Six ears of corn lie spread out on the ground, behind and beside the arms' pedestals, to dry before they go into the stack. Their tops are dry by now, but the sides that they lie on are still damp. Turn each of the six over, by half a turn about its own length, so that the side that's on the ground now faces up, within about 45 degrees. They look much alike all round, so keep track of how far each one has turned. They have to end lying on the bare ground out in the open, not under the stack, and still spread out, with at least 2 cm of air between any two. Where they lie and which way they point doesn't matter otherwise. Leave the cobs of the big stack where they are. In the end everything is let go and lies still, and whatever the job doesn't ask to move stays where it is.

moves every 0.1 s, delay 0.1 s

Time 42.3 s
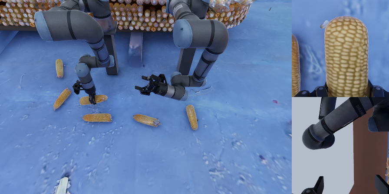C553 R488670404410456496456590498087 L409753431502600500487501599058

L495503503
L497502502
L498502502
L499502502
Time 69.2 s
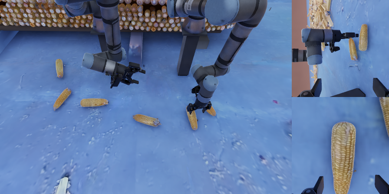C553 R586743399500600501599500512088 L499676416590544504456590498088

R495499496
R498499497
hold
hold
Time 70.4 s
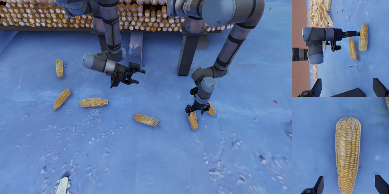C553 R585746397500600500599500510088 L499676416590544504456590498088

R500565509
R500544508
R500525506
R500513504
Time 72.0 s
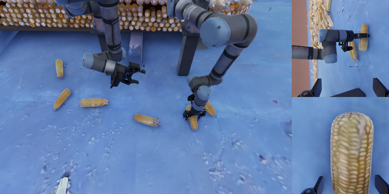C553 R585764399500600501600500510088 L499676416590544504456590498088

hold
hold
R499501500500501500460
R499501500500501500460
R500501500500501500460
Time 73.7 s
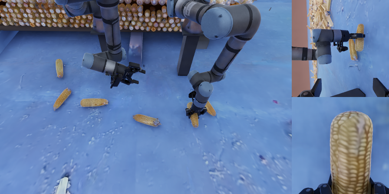C553 R585755399500600500600500509054 L499676416590544504456590498088

R500491500
R500495500
R500497500
hold
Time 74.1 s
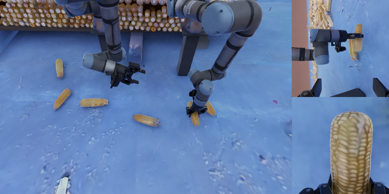C553 R585752399500600500600500509054 L499676416590544504456590498088

hold
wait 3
R499501499499500501490
R493502497499499503490
R485503494497499506490
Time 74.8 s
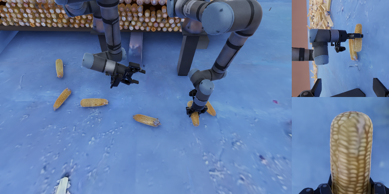C553 R584751399500600500600500509054 L499676416590544504456590498088

R474505491496498510490
R463506488495498514490
R451505485493497518490
R440503482492497522490
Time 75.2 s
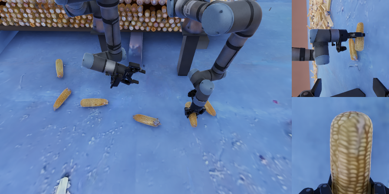C553 R579752397492600497599508510054 L499676416590544504456590498088

R430499480491497526490
R421494478491496530490
R414488478490496533490
R409481479490497536490
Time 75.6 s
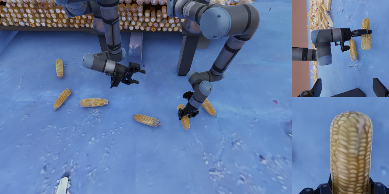C553 R563752392472595489595529511054 L499676416590544504456590498088

R406473481490497539490
R405464484491498541490
R407455487491499543490
R410446492492500544490
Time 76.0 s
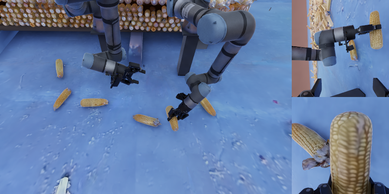C553 R541746386445581480581558510054 L499676416590544504456590498088

R415438497493501545490
R421431503494502546490
R429425509494503546490
R438421515495505546490
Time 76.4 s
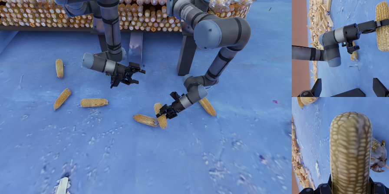C553 R520732384419553475554584505054 L499676416590544504456590498088

R448418520496506546490
R458418525496507544490
R469419529497508543490
R478422532497509541490
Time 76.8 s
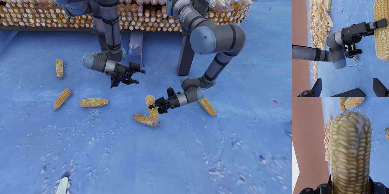C553 R506712388404518477519598499054 L499676416590544504456590498088

R487426534498510538490
R494432534498510536490
R500438533499510533490
R505446532499510529490
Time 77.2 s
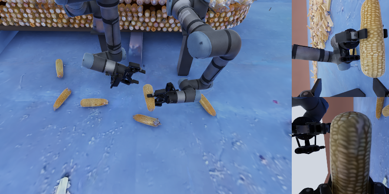C553 R502694395402486485486599496054 L499676416590544504456590498088

R508454529499509525490
R509463526499508521490
R508471521499506517490
R507480516499505512490
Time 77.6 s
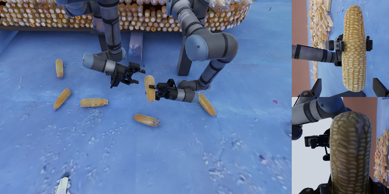C553 R503682402407464492464593497054 L499676416590544504456590498088

R504488510500503508490
R502494506500502504490
R501498504
R500500502
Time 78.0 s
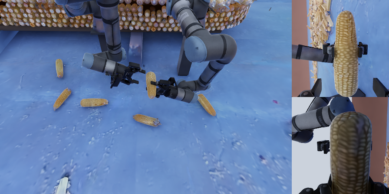C553 R505678405410457495457590498054 L499676416590544504456590498088

hold
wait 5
R496497499
R485491497
R471483495500500501490
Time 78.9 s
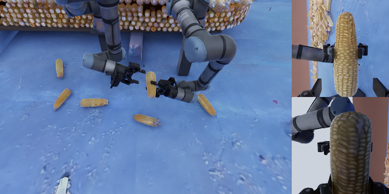C553 R504678405410456496456590498054 L499676416590544504456590498088

R457477496
R451475498
R455478500
R468484501
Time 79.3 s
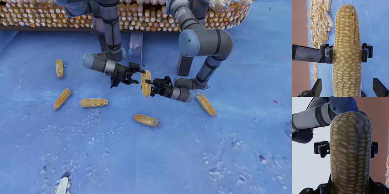C553 R496673404411456496456590498054 L499676416590544504456590498088

R480490501
R489494501
R495496500
R498497500
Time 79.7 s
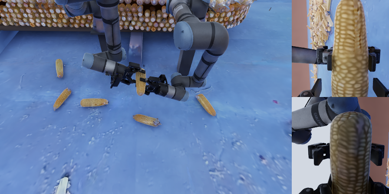C553 R489671405411456496456590498054 L499676416590544504456590498088

R499498499
R500498499
hold
hold
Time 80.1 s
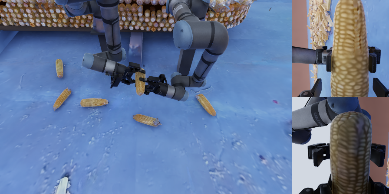C553 R489670405411456496456590498054 L499676416590544504456590498088

hold
hold
hold
L500500500500500500460
L500500500500500500460
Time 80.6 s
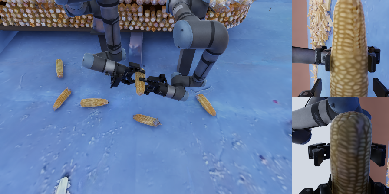C553 R489670405411456496456590498054 L499676416590544504456590498088

L500500500500500500460
hold
L500500500500500500460
L500500500500500500460
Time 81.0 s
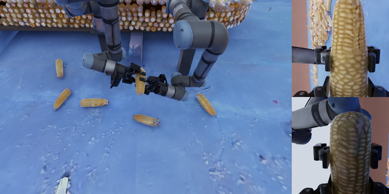C553 R489670405411455496455590498054 L499676416590544504456590498059

L500499500500500500460
L500499500500500500460
R499501500500500499534 L500499500500500500460
R499501500500500499534
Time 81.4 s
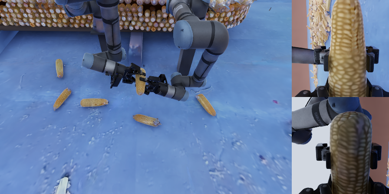C553 R489670404411455496455589498054 L499676416590544504456590498056

R499501500500500499534
R499501500500500499534
R500499500500500500527
R500499500500500500510
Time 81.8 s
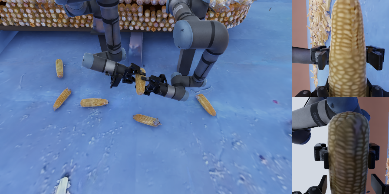C553 R489671405410456496456590498083 L499676416590544504456590498056

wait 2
L495498499
L483493498
L468485497
L454479497
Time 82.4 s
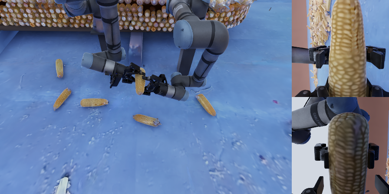C553 R489670405410456496456590498088 L498675415590544504456590498056

L448475498
L454477500
L467483501
L479490501
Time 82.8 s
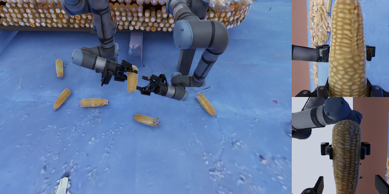C553 R489670405410456496456590498088 L487670415590544504456590498056

L489495501
L494498501
L497499500
hold
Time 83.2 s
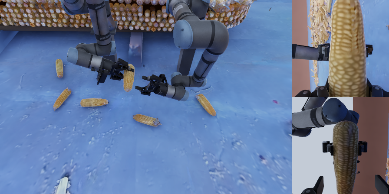C553 R489670405410456496456590498088 L483668415590544504456590498056

hold
hold
hold
hold
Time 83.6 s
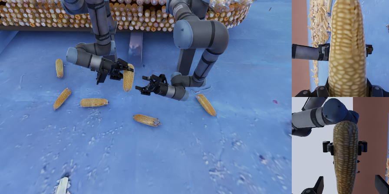C553 R489670405410456496456590498088 L483668415590544504456590498056

L500503498499500501490
L496511493497500503490
L490524485493500506490
L482540476489499510490
L473557467485498515490
L463573459481496519490
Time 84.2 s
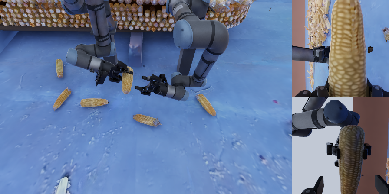C553 R489670405410456496456590498088 L481672412588548502452588493056

L452586453479494524490
L441597450477491528490
L430605450476488531490
L443583462482490525490
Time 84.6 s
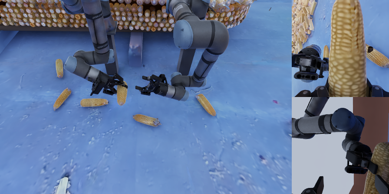C553 R489670405410456496456590498088 L471691400578563496438575476056

L435586465483487527490
L427589467484484529490
L414598468484480533490
L429578476488484527490
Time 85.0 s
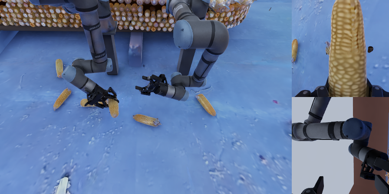C553 R489670405410456496456590498088 L455712391562578492427554458056

L422580480489481529490
L416580485492479530490
L407583488493475532490
L401583492496473533490
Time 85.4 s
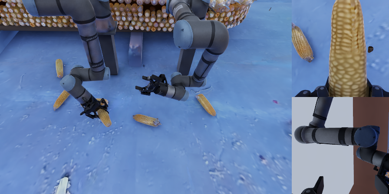C553 R489670405410456496456590498088 L436732384542590491424530442056

L400578497498472532490
L405570501501472530490
L413561504502474526490
L425550506504477522490
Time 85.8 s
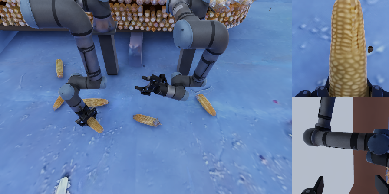C553 R489670405410456496456590498088 L413751382519598495434508425056

L439540507504481518490
L456528507504486513490
L472519506503491509490
L484511504502495505490
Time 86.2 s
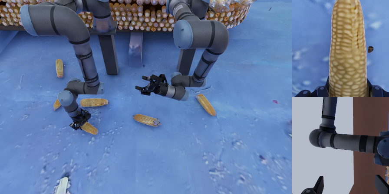C553 R489670405410456496456590498088 L397761383503600499447501415056

L491507503501498503490
L496504503
L498503502
L499503502
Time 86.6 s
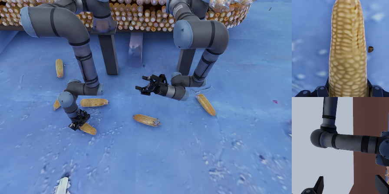C553 R489670405410456496456590498088 L394762384500600500450500414056

L499502502
hold
hold
hold
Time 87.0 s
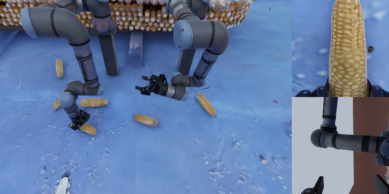C553 R489670405410456496456590498088 L394763384500600500450500414056

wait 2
L501500500500500499532
L501500500500500499532
L501500500500500500533
L500500500500500500533
